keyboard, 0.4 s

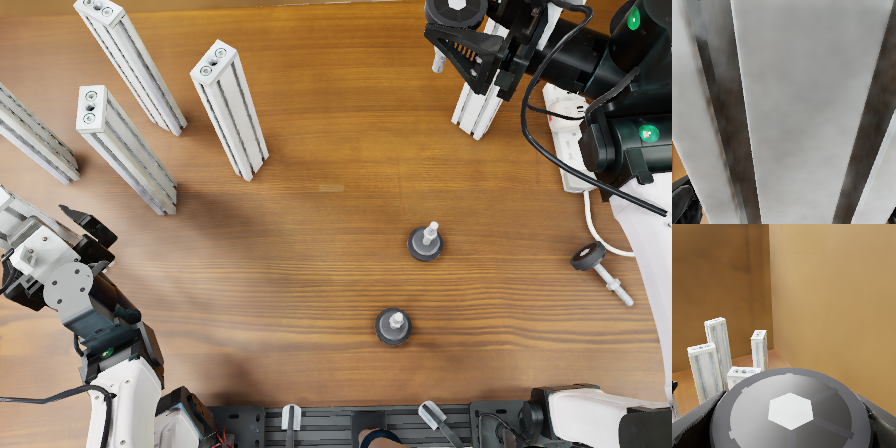R 101 457 366, -89 0 45, 45 1 89, 57. L -418 733 223, -73 19 65, 67 1 75, 93. Camera 911, -2 95 31, 100 2 0

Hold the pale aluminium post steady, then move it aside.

R> x13 L> x50
